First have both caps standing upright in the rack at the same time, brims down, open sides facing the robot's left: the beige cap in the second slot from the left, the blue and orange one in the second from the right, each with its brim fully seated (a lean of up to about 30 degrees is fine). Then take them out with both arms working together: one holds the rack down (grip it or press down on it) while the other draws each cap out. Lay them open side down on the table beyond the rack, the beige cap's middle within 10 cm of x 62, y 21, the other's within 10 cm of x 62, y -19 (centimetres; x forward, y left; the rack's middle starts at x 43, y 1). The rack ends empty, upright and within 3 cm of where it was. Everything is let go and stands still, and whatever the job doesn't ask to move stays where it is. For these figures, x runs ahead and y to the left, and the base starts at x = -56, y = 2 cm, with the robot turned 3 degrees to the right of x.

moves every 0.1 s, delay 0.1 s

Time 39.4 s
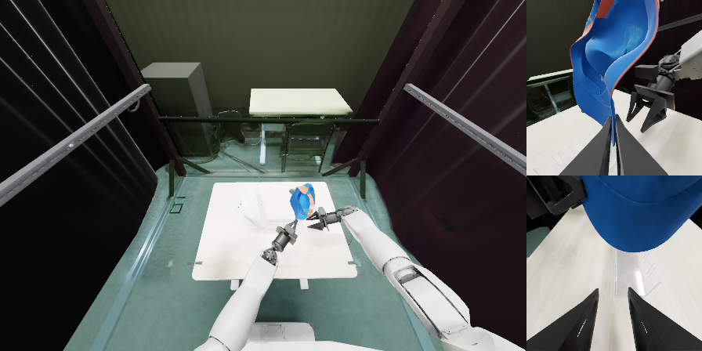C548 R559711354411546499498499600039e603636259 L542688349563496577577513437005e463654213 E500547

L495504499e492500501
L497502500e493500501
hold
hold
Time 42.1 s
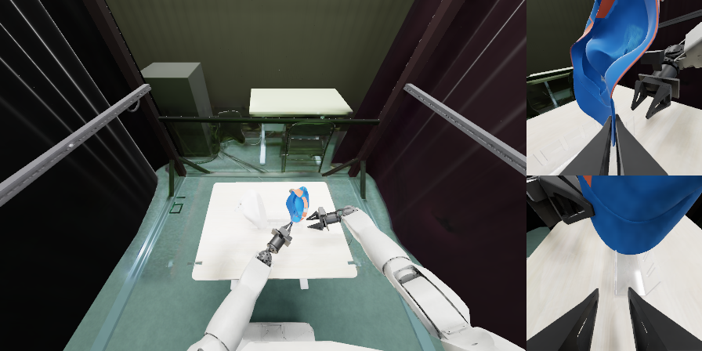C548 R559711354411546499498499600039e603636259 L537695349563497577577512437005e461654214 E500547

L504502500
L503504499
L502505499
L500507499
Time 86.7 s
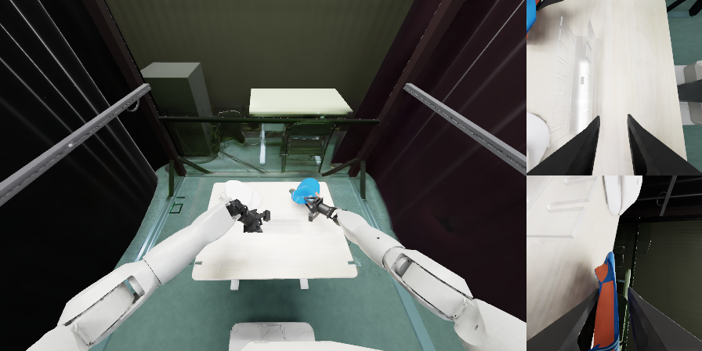C548 R561707391430526566483404520039e608630266 L499696340554584499498500400036e408629253 E500547

R500502500499500499515
R500506500494500493517
R498510501489500488509
R498510502487500485514
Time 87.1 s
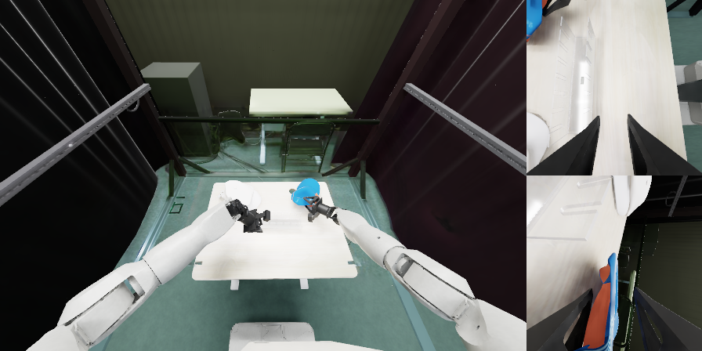C548 R560711390432539563473408528060e609630266 L499696340554584499498500400036e408629253 E500547

R501512503485500482510
R502510501485499483508
R503507500487499485500
R512504491492500491500
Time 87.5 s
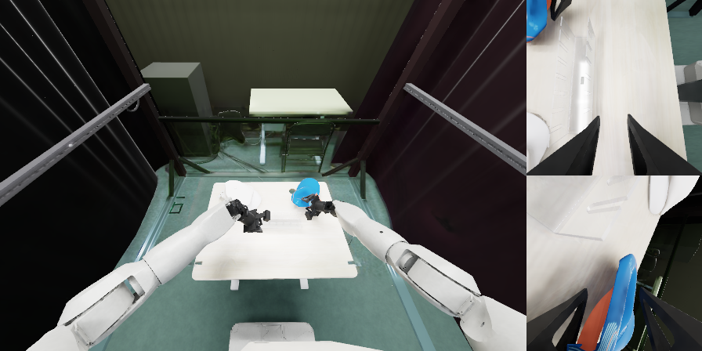C548 R562716390443564553454423544071e611627267 L499696340554584499498500400036e408629253 E500547

R521503482497500495500
R530499473
R538499468498501498500
R534483471
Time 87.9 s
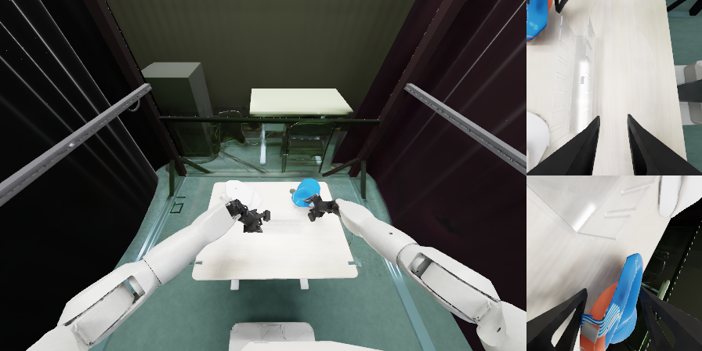C548 R569714382447569549449428547071e621625262 L499696340554584499498500400036e408629253 E500547

R529470476
R520470484
R515478489
R509494493
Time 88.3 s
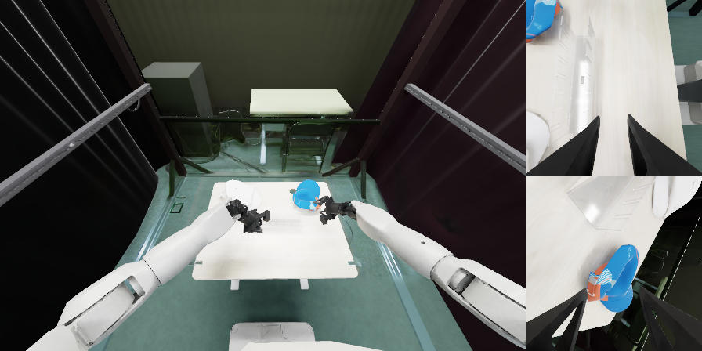C548 R579702377448569550449428547071e633621254 L499696340554584499498500400036e408629253 E500547

R500502494
R497505496
R498505497
R500504497
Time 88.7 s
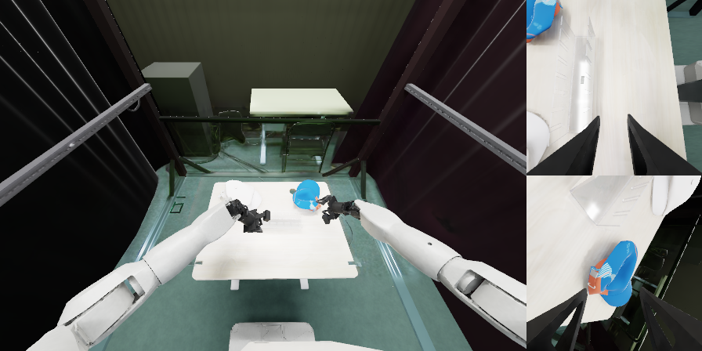C548 R579701376448569550449428547071e635619253 L499696340554584499498500400036e408629253 E500547

R500503498
R500503499
hold
hold
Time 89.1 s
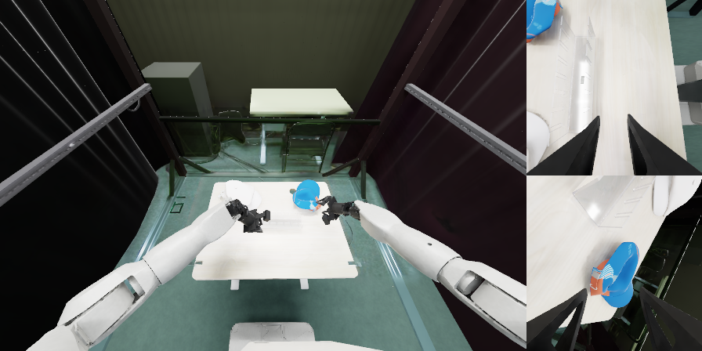C548 R579702375448570549449428547071e635620253 L499696340554584499498500400036e408629253 E500547

hold
hold
hold
hold
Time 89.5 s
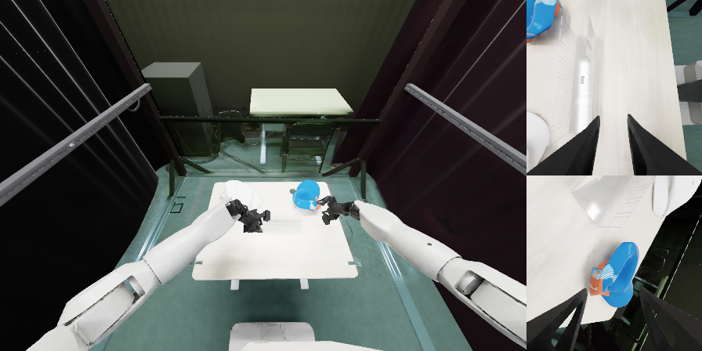C548 R579702375448570549449428547071e635620253 L499696340554584499498500400036e408629253 E500547

hold
hold
hold
hold
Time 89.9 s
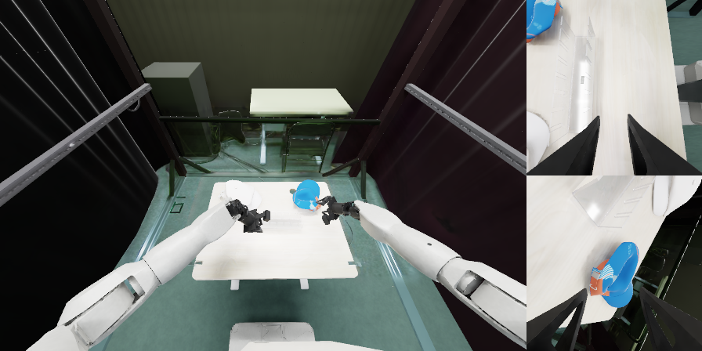C548 R578702375448569549449428547071e635620253 L499696340554584499498500400036e408629253 E500547

hold
hold
hold
hold
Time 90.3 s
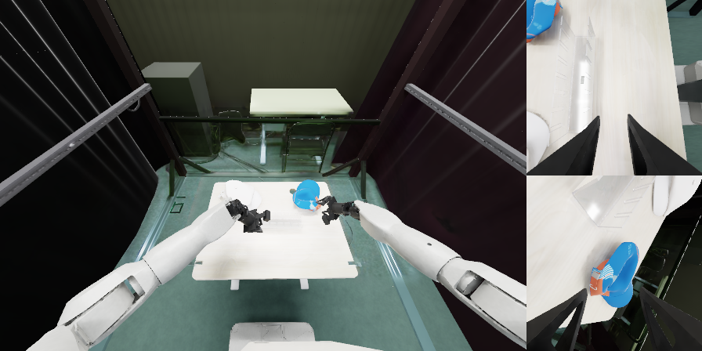C548 R578702375448569549449428547071e635620253 L499696340554584499498500400036e408629253 E500547

done
